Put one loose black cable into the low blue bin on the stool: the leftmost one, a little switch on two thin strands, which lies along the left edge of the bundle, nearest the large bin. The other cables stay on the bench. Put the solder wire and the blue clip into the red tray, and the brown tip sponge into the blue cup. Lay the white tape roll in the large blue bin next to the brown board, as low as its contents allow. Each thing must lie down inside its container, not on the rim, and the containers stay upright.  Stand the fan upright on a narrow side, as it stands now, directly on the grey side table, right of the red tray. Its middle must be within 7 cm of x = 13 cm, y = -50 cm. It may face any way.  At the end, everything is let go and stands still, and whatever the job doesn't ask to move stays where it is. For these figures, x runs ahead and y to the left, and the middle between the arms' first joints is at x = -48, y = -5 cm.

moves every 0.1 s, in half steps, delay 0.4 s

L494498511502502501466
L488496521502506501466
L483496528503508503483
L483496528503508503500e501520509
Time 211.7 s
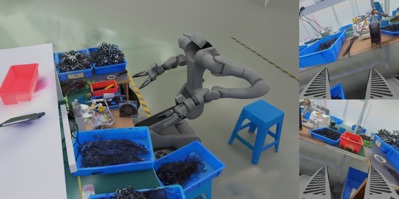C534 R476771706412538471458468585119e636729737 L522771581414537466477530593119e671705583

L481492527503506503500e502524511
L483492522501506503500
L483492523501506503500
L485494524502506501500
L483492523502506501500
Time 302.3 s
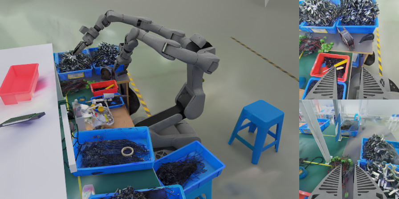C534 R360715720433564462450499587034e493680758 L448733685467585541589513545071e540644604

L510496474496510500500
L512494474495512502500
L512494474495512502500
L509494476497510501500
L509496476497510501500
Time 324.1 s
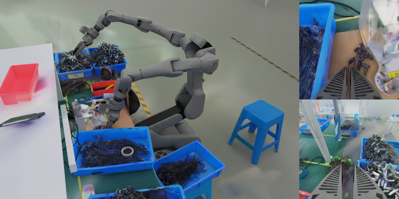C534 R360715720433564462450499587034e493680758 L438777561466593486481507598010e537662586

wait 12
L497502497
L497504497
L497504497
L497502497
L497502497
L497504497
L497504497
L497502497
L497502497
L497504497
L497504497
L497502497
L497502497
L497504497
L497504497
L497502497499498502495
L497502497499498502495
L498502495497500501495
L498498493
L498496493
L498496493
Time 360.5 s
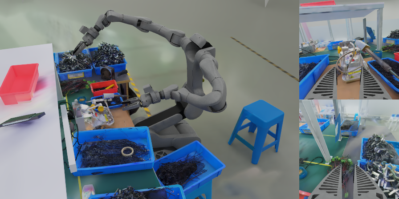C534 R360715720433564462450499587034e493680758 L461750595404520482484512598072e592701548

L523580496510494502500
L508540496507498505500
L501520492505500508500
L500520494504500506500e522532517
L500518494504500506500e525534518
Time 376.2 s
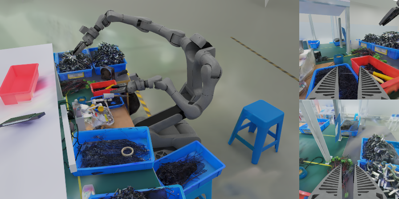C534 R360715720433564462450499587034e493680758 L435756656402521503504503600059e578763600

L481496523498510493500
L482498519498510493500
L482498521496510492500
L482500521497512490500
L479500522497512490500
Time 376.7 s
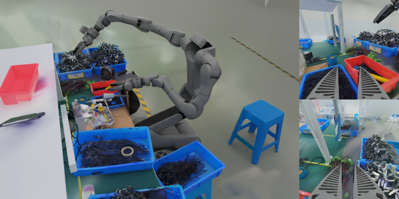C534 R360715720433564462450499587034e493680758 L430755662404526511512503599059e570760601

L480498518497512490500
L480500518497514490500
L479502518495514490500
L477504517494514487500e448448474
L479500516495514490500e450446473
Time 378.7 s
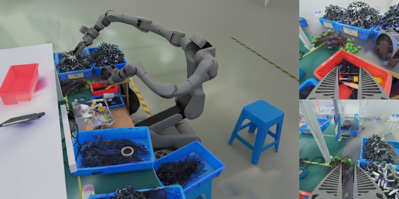C534 R360715720433564462450499587034e493680758 L414763681435562544558504581059e533714593

L488522508
L492514505502502501514e497492503
L497506501503502499513e498492499
L495494496502498501508
L497496497
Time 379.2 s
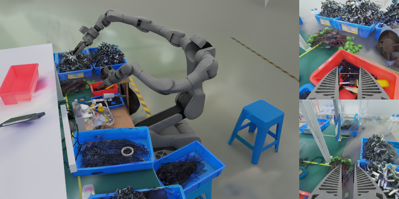C534 R360715720433564462450499587034e493680758 L410767683437564544561505579059e530708597

hold
hold
L504490495
L507478492
L509472493
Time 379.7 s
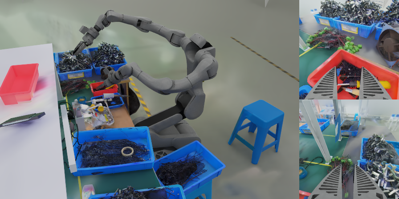C534 R360715720433564462450499587034e493680758 L409768683437563545561505579071e530707597

L510472491
L510470491
L510470491e502478484
L505482493e500478489
L499478491
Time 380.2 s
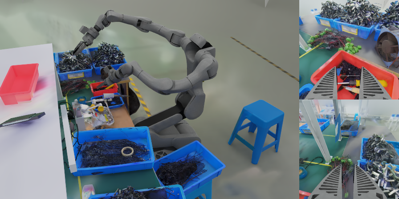C534 R360715720433564462450499587034e493680758 L411764682437563545561504579071e530707595

L502470494
L507466494
L507468492
L507470494
L507470494e500470489
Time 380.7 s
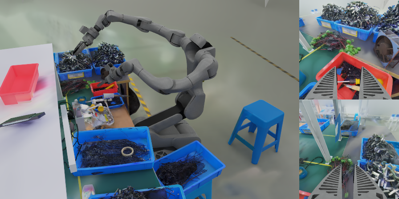C534 R360715720433564462450499587034e493680758 L413759681437563545561504579071e530703592

L504480495e500470489
L495472490
L500468496
L503466497
L506468496
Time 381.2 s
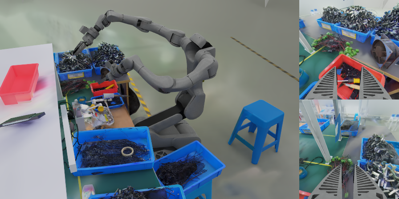C534 R360715720433564462450499587034e493680758 L415753680438564545561503579071e531700590

L506468496e501466492
L506468496e502460490
L495470492
L495484496
hold
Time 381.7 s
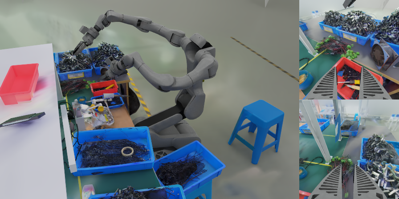C534 R360715720433564462450499587034e493680758 L416746679438564545561504579071e531696589

hold
hold
hold
hold
hold
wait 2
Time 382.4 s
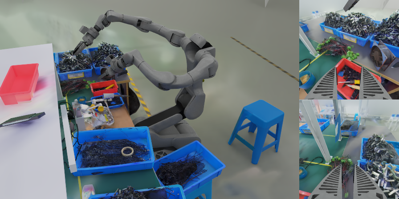C534 R360715720433564462450499587034e493680758 L416743678437564545561504579071e531691588

hold
hold
hold
hold
hold
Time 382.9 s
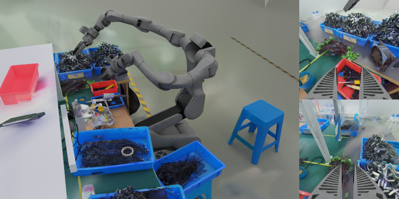C534 R360715720433564462450499587034e493680758 L416742678437563545561504579071e531691588

done
